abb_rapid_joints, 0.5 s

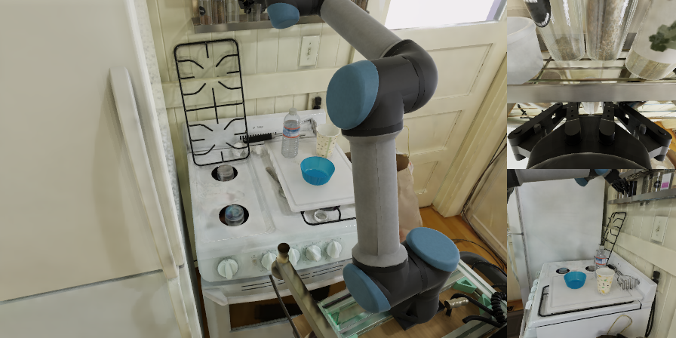R joints -180 -66 54 -130 -99 7, 811 90 558, 78 -16 -61, -21 -98 0, 40. Camera -275 581 831, 71 -32 -62, -41 -91 0
MoveAbsJ [-180.3,-66.0,54.5,-130.4,-99.1,7.2], vmax, fine, tool0;
g_MoveTo 40.2;

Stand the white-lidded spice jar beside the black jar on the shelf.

MoveAbsJ [-180.3,-66.0,54.4,-130.3,-99.1,7.2], vmax, fine, tool0;
g_MoveTo 51.1;
